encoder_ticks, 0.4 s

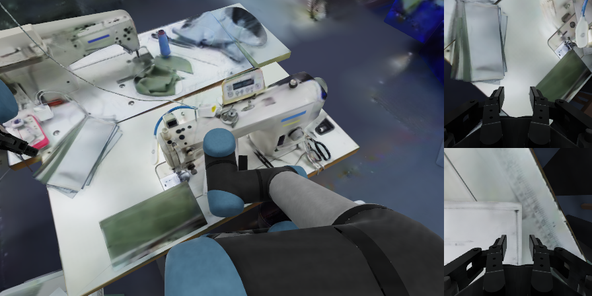R joints -202 -104 157 -143 -90 98, 264 -162 30, 0 0 -100, -86 51 0, 34. L joints -181 -91 103 -103 -107 43, 482 255 290, 2 -30 -95, -69 -70 21, 38. Camera -28 -13 810, 47 -25 -85, -47 -88 0
-253,862,3838,420,1023,3168,34,-7,1010,3217,874,825,2532,38

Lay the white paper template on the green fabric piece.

-251,875,3844,402,1023,3172,34,-7,1010,3218,874,825,2532,38
